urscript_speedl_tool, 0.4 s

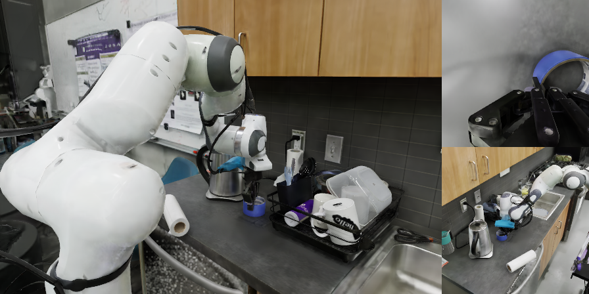R 106 480 974, -2 100 1, 44 0 90, 6. Camera 520, 0 25 97, 100 1 0

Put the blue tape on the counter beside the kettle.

speedl(in_tool([0.001, 0.001, -0.001, 0.00, 0.00, 0.00]), a=5)
rq_move(255)
